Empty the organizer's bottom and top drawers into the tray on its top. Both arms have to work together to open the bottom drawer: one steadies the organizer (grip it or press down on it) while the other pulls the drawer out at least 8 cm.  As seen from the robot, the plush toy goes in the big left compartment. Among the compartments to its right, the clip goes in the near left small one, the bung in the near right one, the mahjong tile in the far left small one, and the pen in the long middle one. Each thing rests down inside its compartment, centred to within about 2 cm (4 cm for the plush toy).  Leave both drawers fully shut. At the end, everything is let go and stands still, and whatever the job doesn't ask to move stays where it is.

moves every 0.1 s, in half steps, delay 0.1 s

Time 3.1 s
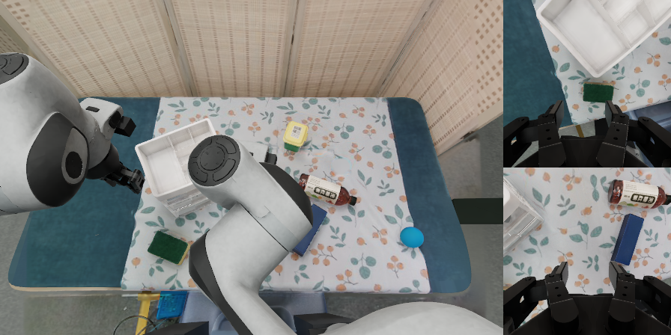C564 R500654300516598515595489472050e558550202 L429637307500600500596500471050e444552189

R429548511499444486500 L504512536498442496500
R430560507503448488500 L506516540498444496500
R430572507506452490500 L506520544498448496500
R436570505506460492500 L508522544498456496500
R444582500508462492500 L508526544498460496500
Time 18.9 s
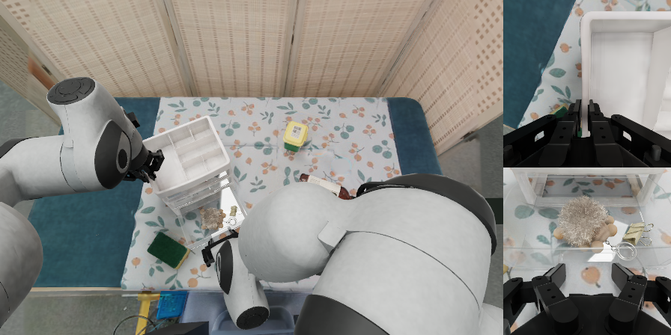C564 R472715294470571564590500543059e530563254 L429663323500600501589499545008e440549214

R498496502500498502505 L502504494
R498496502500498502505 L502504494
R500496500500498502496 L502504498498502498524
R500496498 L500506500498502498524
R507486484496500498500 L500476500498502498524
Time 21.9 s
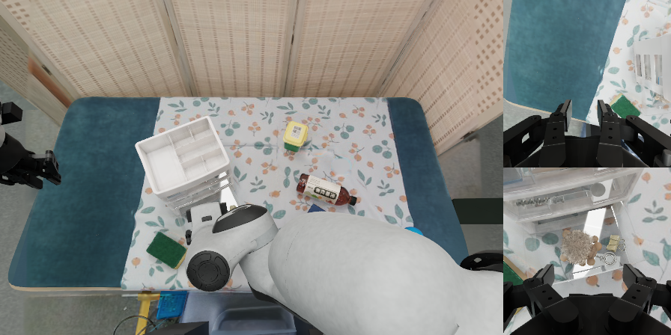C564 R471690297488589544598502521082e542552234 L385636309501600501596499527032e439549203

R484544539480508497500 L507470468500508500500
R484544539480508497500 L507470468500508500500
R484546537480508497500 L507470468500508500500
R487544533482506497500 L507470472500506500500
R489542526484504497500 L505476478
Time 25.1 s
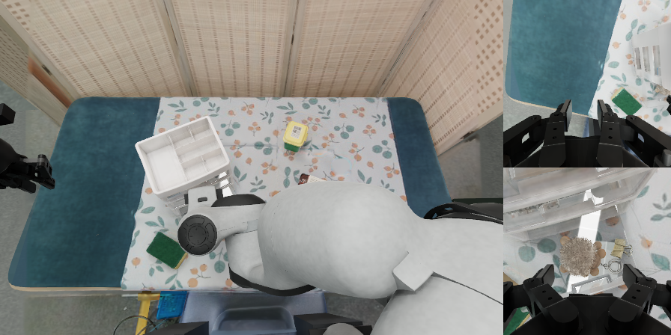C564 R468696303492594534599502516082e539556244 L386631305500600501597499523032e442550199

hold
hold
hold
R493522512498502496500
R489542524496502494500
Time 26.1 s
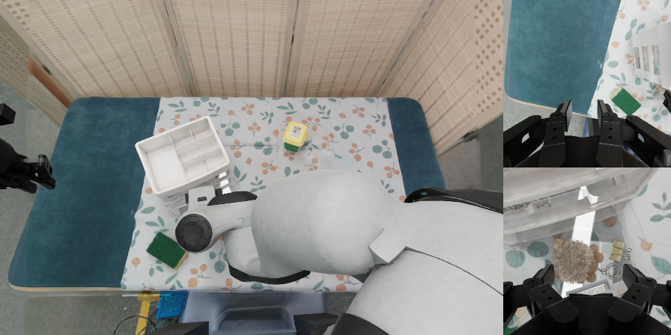C564 R468702306497594535599498514082e536559250 L386631305501600500597499523032e442550199

R477554517
R479544515
R481538515
R481536513
R481536513
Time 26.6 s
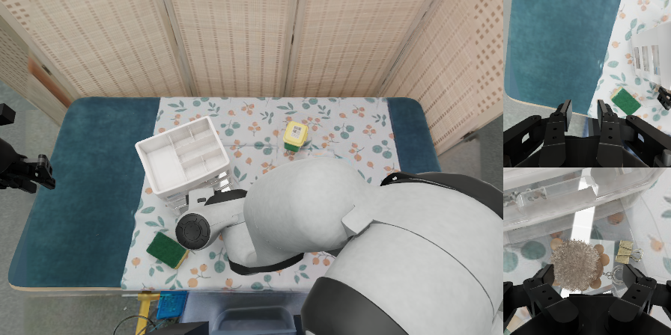C564 R468708307498594534599498514082e533563255 L386631305501600500597499523032e442550199

R481538513
R481534513
R481530513
R481524511
R483522511
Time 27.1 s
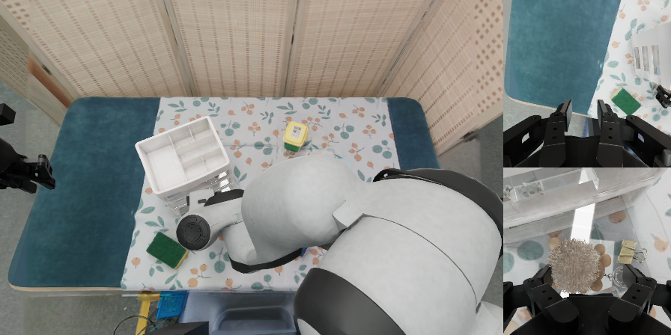C564 R467710307498594534599497514082e532564257 L386631305501600500597499523032e442550199

R486518509
R490516508
R496510504
hold
R502496500
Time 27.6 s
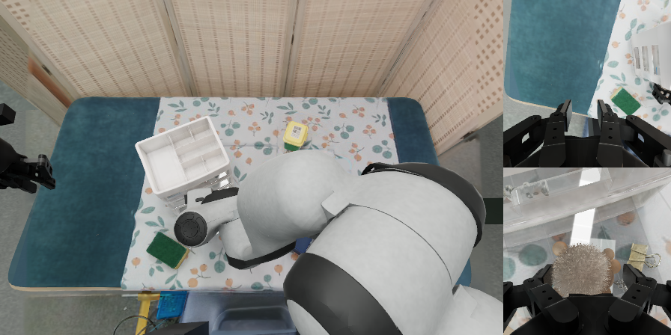C564 R465714308498594533599498514082e530567260 L386631305501600500597499523032e442550199

R502492498
R502492498
R504492498
R504492498
R504492498
R504492498
R504492498
R504494498
R504496496
R506498494
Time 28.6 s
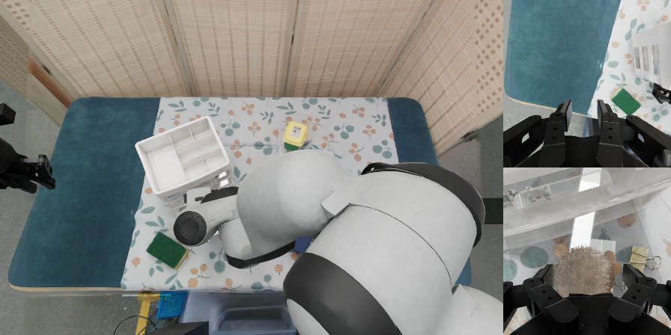C564 R465713309497594533599498514082e530567260 L386631305501600500597499523032e442550199

R506500492
R504502494
R502500496
hold
hold
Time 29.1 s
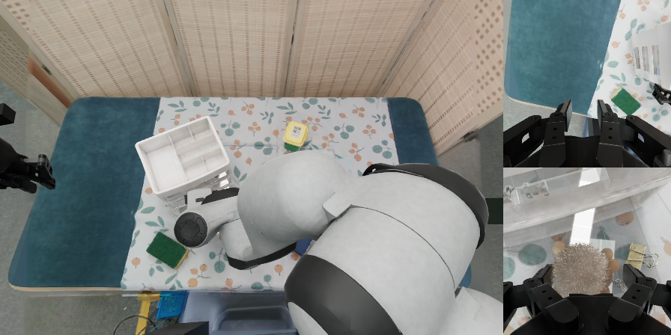C564 R465713308498594533599497514082e531566260 L386631305501600500597499523032e442550199

hold
R500500500500500500460
R500502500498500500460
R500502500498500500460
R500502500498500500460
R502504498498500500460
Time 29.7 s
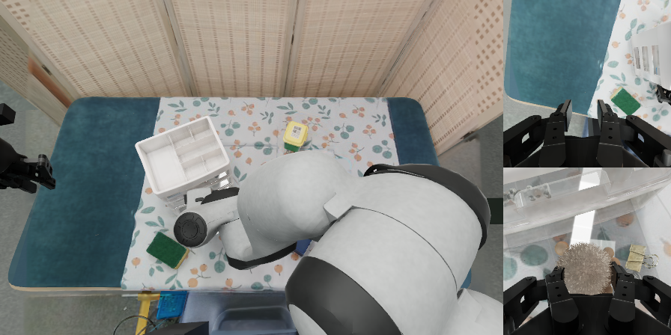C564 R465712308497594534599498514049e531566260 L386631305501600500597499523032e442550199

R502506498498500500460
R502506498498500500460
R502506498
R502506500
R500506500
R500504500
R500490498
R502476498
R502456496
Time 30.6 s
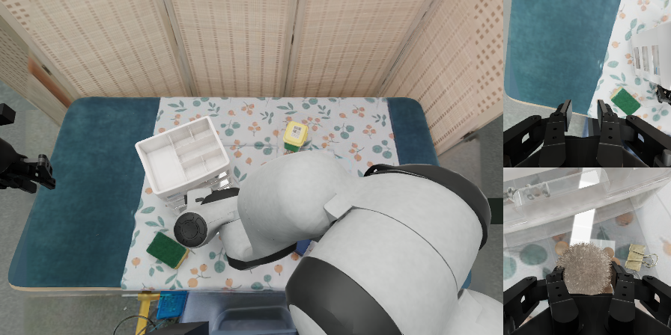C564 R465712308498594533599498514048e531566259 L386631305501600500597499523032e442550199

R502434492
R504410490
R509394488
R511394486
R515402485506500498490
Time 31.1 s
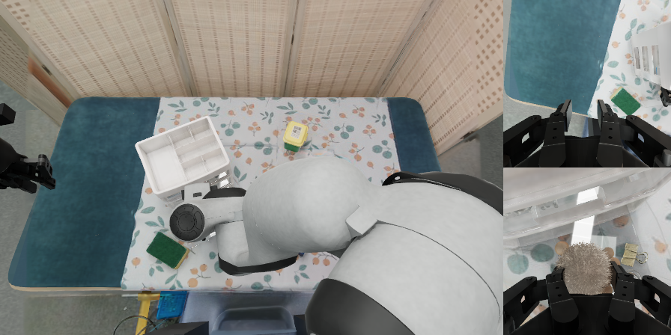C564 R465703307497595530599499513048e535562254 L386631305501600500597499523032e442550199

R515412483506502498490
R513418483
R505400484504516498490
R499380488504532498490
R492360490506542498490
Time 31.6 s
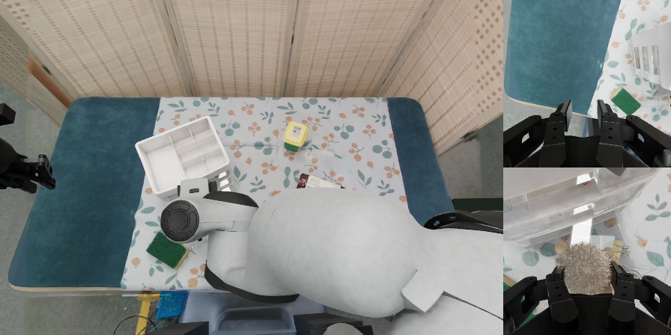C564 R466690304499595530600498508048e539555240 L386631305501600500597499523032e442550199

R486346491508546498490
R480340493508548500490
R474342493506550500490
R466358502506552502490
R457376512504554502490
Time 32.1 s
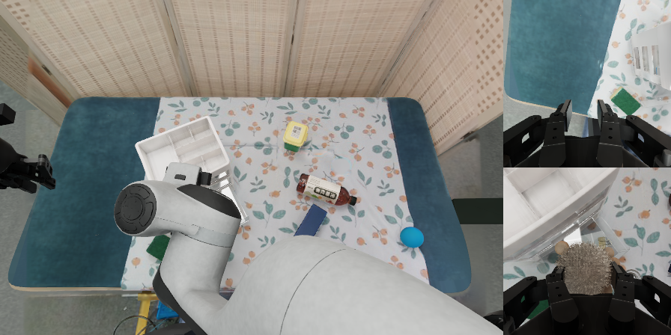C564 R465666303510595530597496478048e543550224 L386631305501600500597499523032e442550199

R442410535502554502490
R430438553500554504490
R432466551498540504490
R425492565498536504490
R422504579500534502490
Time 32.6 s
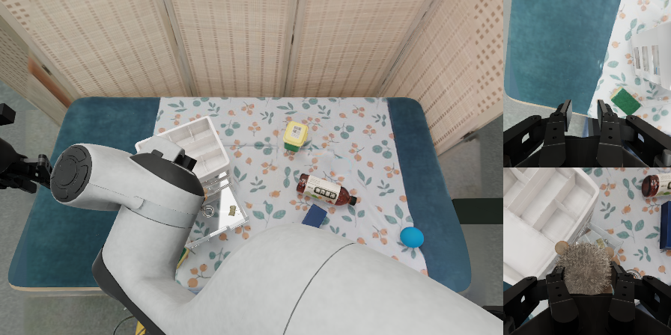C564 R459650307518595527586497450048e541551227 L386631305501600500597499523032e442550199

R424504581502534500490
R418502588504536500490
R416498588504536500490
R420496587506536498490
R437494569506526498490
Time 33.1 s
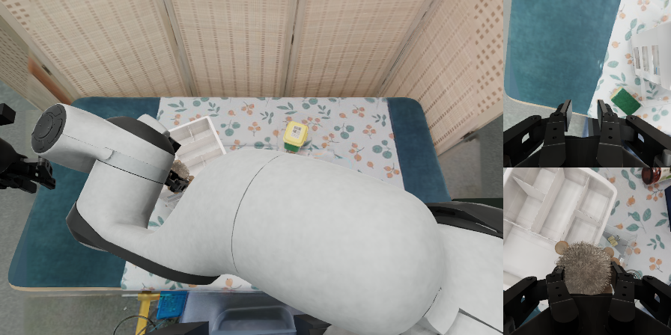C564 R450652319523595520574496433048e534558245 L386631305501600500597499523032e442550199

R443494564508524498490
R451492556508520498490
R456486552508520498490
R460484548510518498490
R464484546510516498490
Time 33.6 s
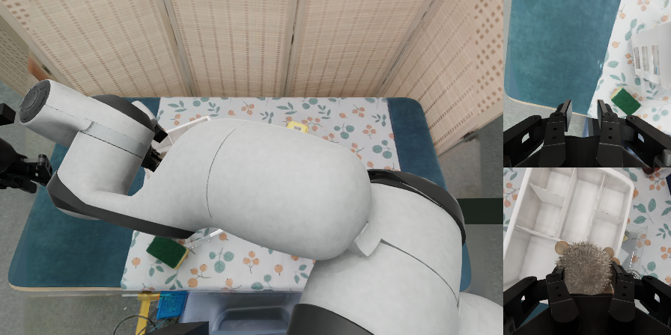C564 R443654326526595515565495424048e527565255 L386631305501600500597499523032e442550199

R466486543510514498490
R470488539510512498490
R470488539510512496490
R472488537510512496490
R474488535510510496490
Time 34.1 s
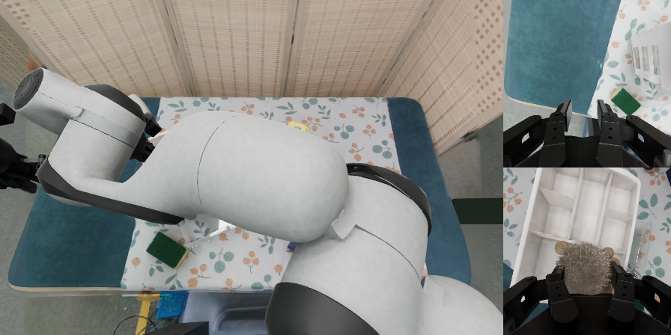C564 R440654330527595514560495420048e523569259 L386631305501600500597499523032e442550199

R477488531510508498490
R481488525510506498490
R485486523510504498490
R487484521510504498490
R489484520510504496490
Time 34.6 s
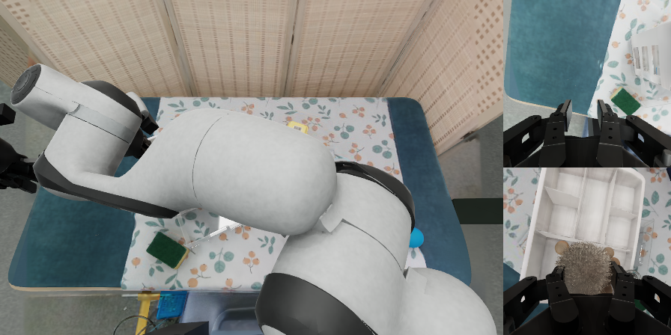C564 R438654332527595513558495419048e521572260 L386631305501600500597499523032e442550199

R489486516508502498490
R490492510
R494498506
R500502504
R502502502
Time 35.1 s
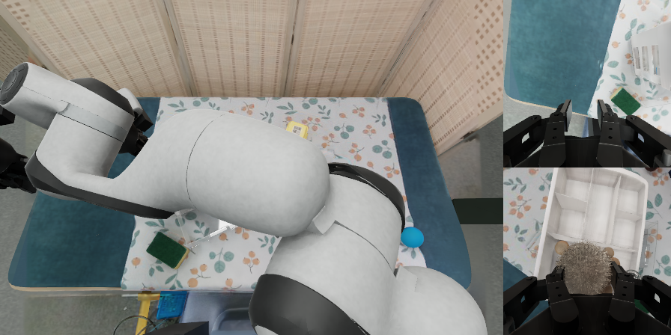C564 R436652334528595517557498418048e520573261 L386631305501600500597499523032e442550199

hold
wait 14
R500522500
R500546500
R496568500
R494588502500502500490
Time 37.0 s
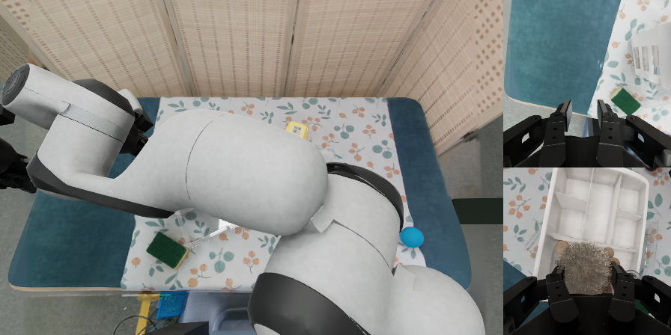C564 R436654334528595517557497418048e519573261 L386631305501600500597499523032e442550199

R494586506
R496576508
R498552508
R498530506
R498516506
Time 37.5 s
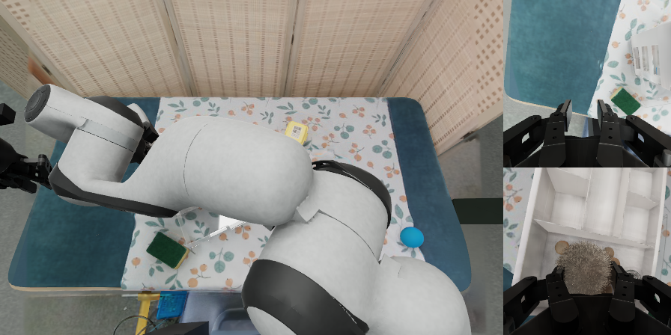C564 R436665333529595515557496418048e518576263 L386631305501600500597499523032e442550199

R498510504
R498510504506502502518
R500510504504502500518
R502510500502502500518
R502506498502500498511
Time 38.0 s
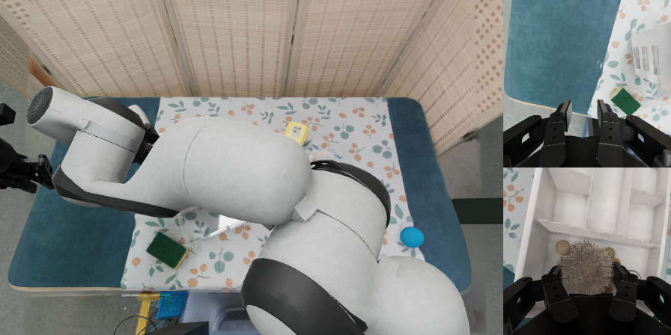C564 R435666334528595516556497417061e518577264 L386631305501600500597499523032e442550199

hold
hold
hold
hold
R502498502
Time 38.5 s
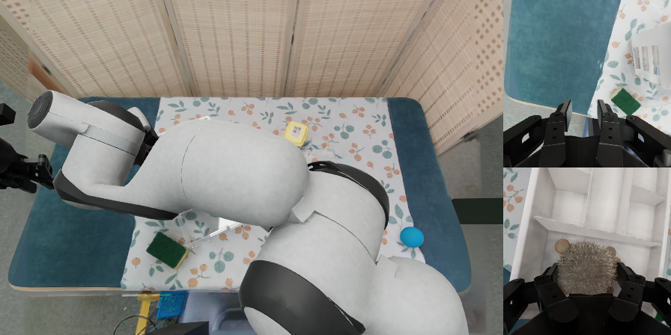C564 R435667334528594517556498417066e518577263 L386631305501600500597499523032e442550199

R502498502
hold
R502482500
R502468500
R508432498
R516400497
R543410482496502504461
R564432467492504508461
R584464450487506511464
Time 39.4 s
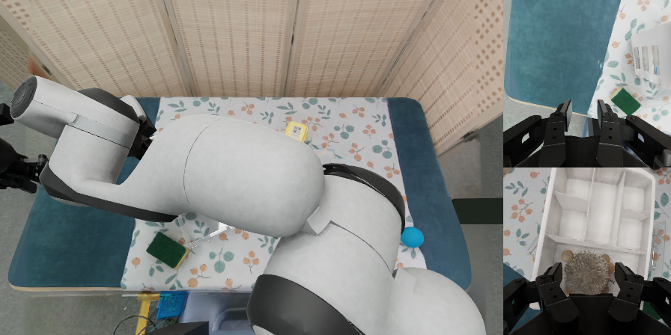C564 R437656335528594520556501417063e519573260 L386631305501600500597499523032e442550199

R572490453488504509479
R576504447488504509495
R577508439487504511500
R581508434487504513500
R567504443489504512500
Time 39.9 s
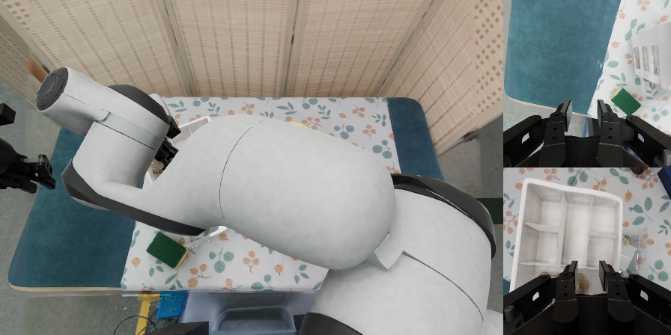C564 R451652330525595517551502414027e531562251 L386631305501600500597499523032e442550199

R571500441491504512500
R573498439491504514500
R577498435491504516500
R565498445491502514500
R569498445493504514500
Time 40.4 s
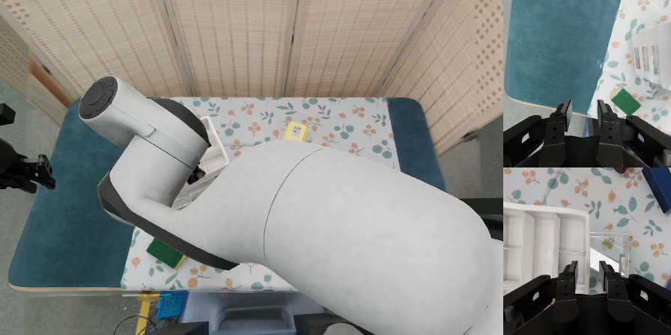C564 R465652322520597514547503412027e539554239 L386631305501600500597499523032e442550199

R571502445493504514500
R579504441493506516500
R562504453493504514500
R554526460493504514500
R539550468493504514500
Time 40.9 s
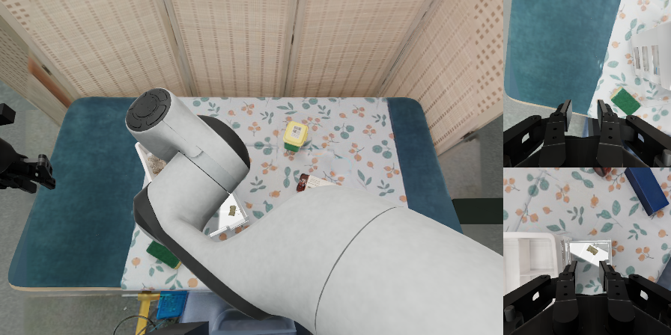C564 R478653315515598512542504410027e545550226 L386631305501600500597499523032e442550199

R533572469493504516500
R519590479493504514500
R507596488493502514500
R494598496493502512500
R484576499492502510500
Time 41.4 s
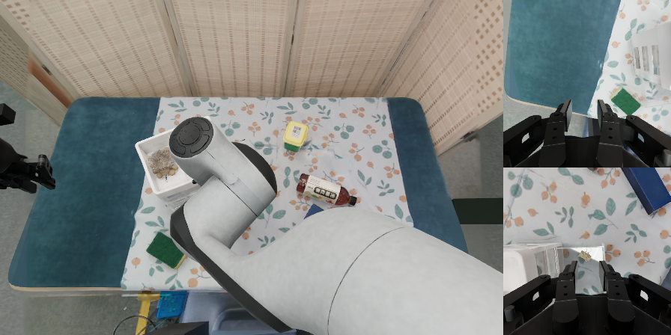C564 R485666312510599511540506408027e547550223 L386631305501600500597499523032e442550199

R480582505492504510500
R477588511494506510500
R479594515494506508500
R483584513494504506500
R485578513494502504500
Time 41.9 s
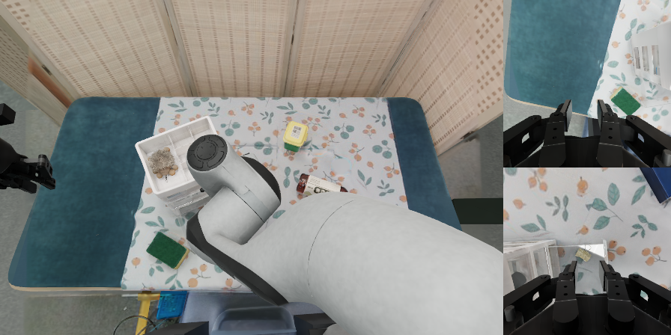C564 R484680311506599509537506407027e545551232 L386631305501600500597499523032e442550199

R485566515496502504500
R485558515
R485550515498502504500
R485544513
R485538513
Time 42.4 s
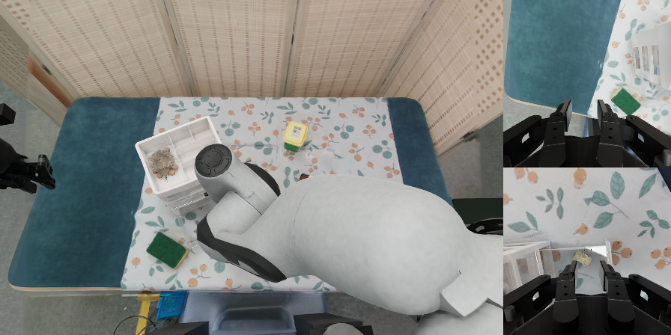C564 R484690312504600508536505407027e543554241 L386631305501600500597499523032e442550199

R485532513498502504500
R485530513
R485530513
R485530511
R485526511
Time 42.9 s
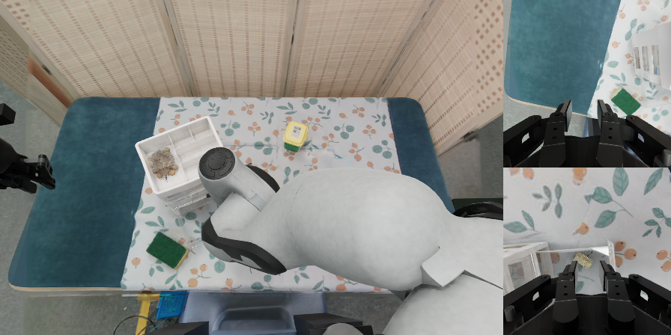C564 R484695312503600507535506407027e542555244 L386631305501600500597499523032e442550199

R486522509
R483516511
R483512511
R483510511
R483510511
